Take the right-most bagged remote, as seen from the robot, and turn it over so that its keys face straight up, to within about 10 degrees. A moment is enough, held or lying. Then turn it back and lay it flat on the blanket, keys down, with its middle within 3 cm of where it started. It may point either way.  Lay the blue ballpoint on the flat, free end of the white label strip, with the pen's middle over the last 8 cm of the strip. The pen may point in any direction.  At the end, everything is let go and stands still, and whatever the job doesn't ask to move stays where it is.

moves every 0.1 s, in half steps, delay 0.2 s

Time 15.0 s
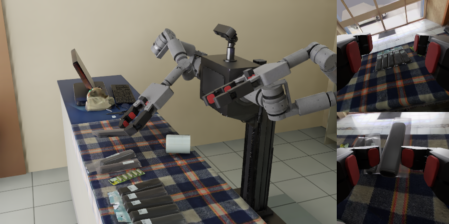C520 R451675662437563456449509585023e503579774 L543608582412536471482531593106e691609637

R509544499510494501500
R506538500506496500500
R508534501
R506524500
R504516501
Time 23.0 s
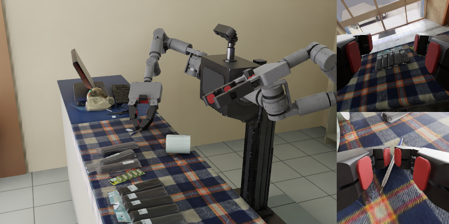C520 R465690716488561422402504518019e490590863 L543608582412536471482531593106e691609637

R502516507503502497506
R499496502501502498510
R502502507
R498492499e504496501
R496496494498502499500
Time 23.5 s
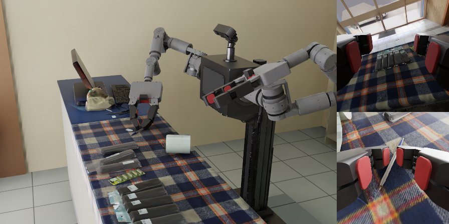C520 R466690717488562423402505519021e490589863 L543608582412536471482531593106e691609637

R499504497
R500506500
hold
R500504500
R500504500500500500507
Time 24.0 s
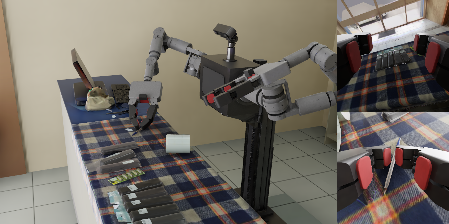C520 R465689716488562422402505519012e490589863 L543608582412536471482531593106e691609637

R500502500500502500514
R500502500500502500491
R500502500500500500495
R500502500500500500495
R500500500500500500494
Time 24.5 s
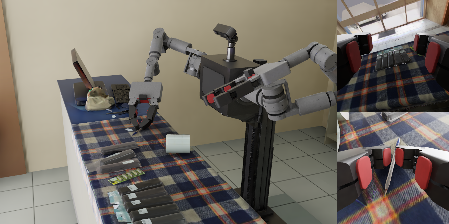C520 R465690716487562422402505520015e490590863 L543608582412536471482531593106e691609637

R502500501500500500496
hold
hold
R500496500500500500505
R500492500
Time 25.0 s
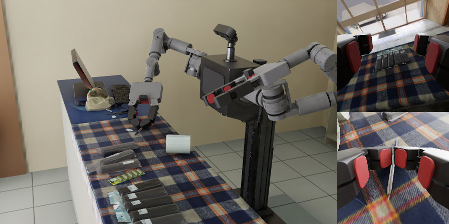C520 R465690716487562422402505520002e490589863 L543608582412536471482531593106e691609637

R500486500
R500480500
R500474500
R500472500
R500482500
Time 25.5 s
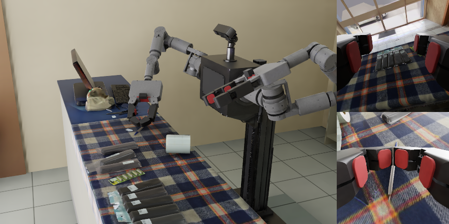C520 R465686717487562423402505520001e492586863 L543608582412536471482531593106e691609637

R500482500
R500474500
R501482498
R500496500
hold
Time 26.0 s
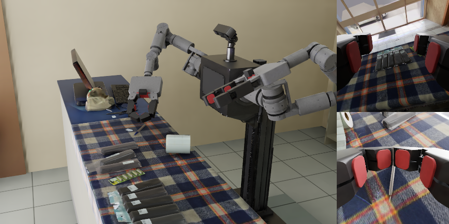C520 R464680716487562422402504520001e495581862 L543608582412536471482531593106e691609637

hold
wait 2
R500488500498498499520
R502476501498496499520
R503456503496492501540
R501436504492490504540
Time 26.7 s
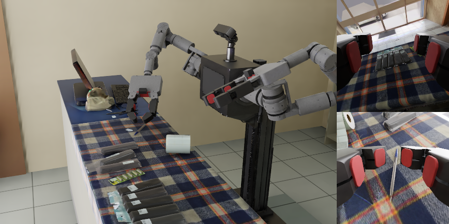C520 R465679717488562422402505519017e496581863 L543608582412536471482531593106e691609637

R503460503495490502540
R501486503496492501540
R499522502497496501530
R499548502500500500520
R499552502500500500506
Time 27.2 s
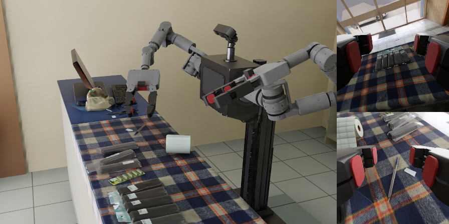C520 R465671717493558419401504511094e499580866 L543608582412536471482531593106e691609637

R500546500
R500530500
R500518500
R502508501
hold
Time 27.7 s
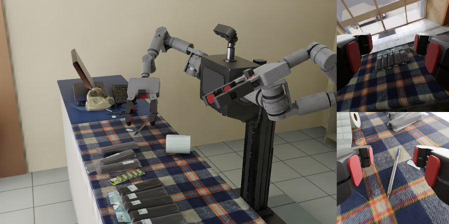C520 R466682717494558419401505511106e493588867 L543608582412536471482531593106e691609637

hold
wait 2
R499502502500500500495
R499506502500500500495
R499508502500500500491
R501510503500500500491
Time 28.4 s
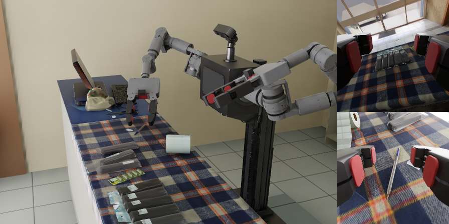C520 R466683718494558419401505511103e493589867 L543608582412536471482531593106e691609637

R501510503500500500491
R501510503501500498491
R499510502500500500491
R500510500500500500491
R500510500500502500491
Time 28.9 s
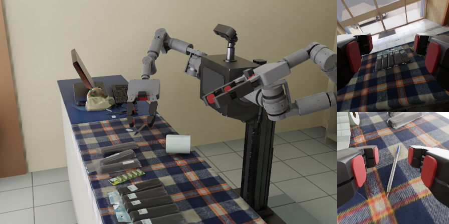C520 R466685718494558419401505511050e492591868 L543608582412536471482531593106e691609637

R500510500500500500491
R499510502500500500496
R500510500500500500491
R500510500500500500520
R500510500500500500491
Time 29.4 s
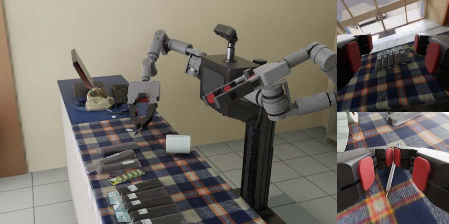C520 R466688718494558419401505511046e491594868 L543608582412536471482531593106e691609637

R500508500500500500518
R499510502500500500491
R499508502
R500506500500500500496
R500506500500500500491
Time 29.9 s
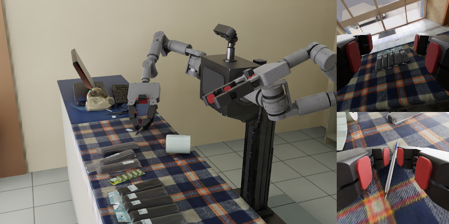C520 R466689718494557418401504511028e490596868 L543608582412536471482531593106e691609637

R503506499
R500506500
R499506502501500498506
R499506502
R500506500
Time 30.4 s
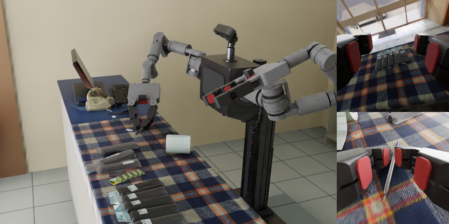C520 R466690718494557418401504510014e490597869 L543608582412536471482531593106e691609637

R500506500
R500500500500500500500
R500500500
R499504502
R499496502
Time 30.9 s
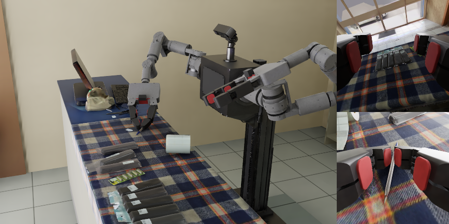C520 R466689717494557418401504510012e490596868 L543608582412536471482531593106e691609637

R498498499501500498509e502490494
R500500500501500498514
R502498501500500500509
R500500500500500500505
hold
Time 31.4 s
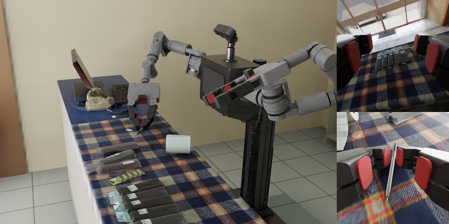C520 R466689718494557418401505510023e490596868 L543608582412536471482531593106e691609637

hold
hold
hold
hold
hold
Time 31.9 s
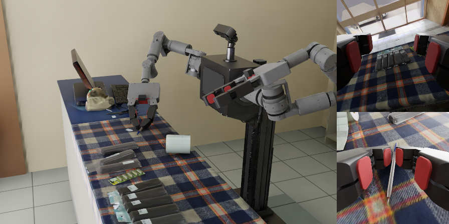C520 R466689718495557418401505510011e490596868 L543608582412536471482531593106e691609637

R500500500500500500507
R500500500500500500509
R500500500500500500514
R500500500500500500510
R500500500500500500507
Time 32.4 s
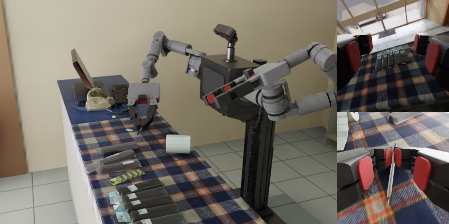C520 R466689718495557418401505510016e490596868 L543608582412536471482531593106e691609637

R500502500500500500505
R500500500
hold
hold
hold
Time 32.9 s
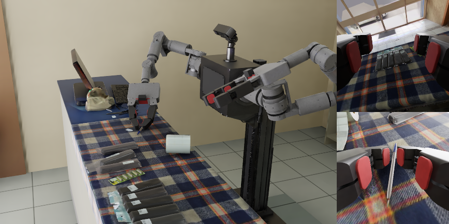C520 R466689718495557418401505510020e490596868 L543608582412536471482531593106e691609637

hold
hold
R500500500500500500506
R500500500500500500510
R500500500500500500514
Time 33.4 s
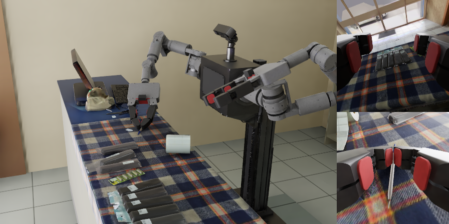C520 R466689718495557418401505510008e490596868 L543608582412536471482531593106e691609637

R500500500500500500507
hold
hold
hold
hold
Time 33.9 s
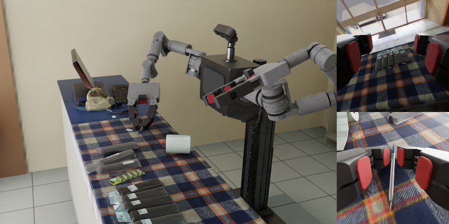C520 R466689718495557418401505510021e490596868 L543608582412536471482531593106e691609637

hold
hold
hold
R500500500500500500507
R500500500500500500509
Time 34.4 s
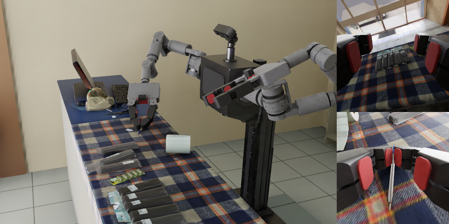C520 R466689718495557418401505510008e490596868 L543608582412536471482531593106e691609637

R500500500500500500514
R500500500500500500508
hold
hold
hold
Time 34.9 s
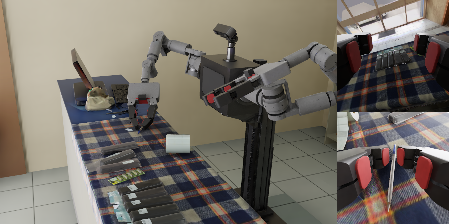C520 R466689718495557418401505510022e490596868 L543608582412536471482531593106e691609637

hold
hold
hold
R500500500500500500506
R500500500500500500509
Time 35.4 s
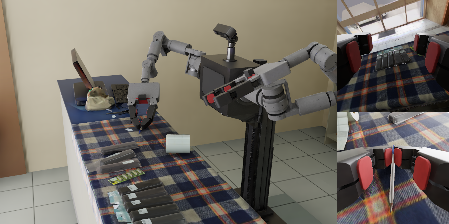C520 R466689718495557418401505510008e490596868 L543608582412536471482531593106e691609637

R500500500500500500514
R500500500500500500509
R500500500500500500505
hold
hold
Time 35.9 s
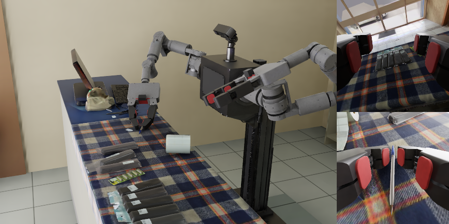C520 R466689718495557418401505510023e490596868 L543608582412536471482531593106e691609637

hold
hold
hold
R500500500500500500505
R500500500500500500506
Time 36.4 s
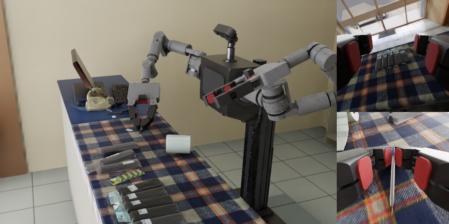C520 R466689718495557418401505510009e490596868 L543608582412536471482531593106e691609637

R500500500500500500509
R500500500500500500514
R500500500500500500508
hold
hold
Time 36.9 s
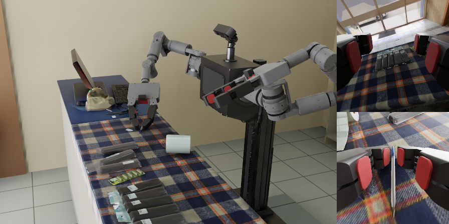C520 R466689718495557418401505510023e490596868 L543608582412536471482531593106e691609637

hold
hold
hold
hold
hold
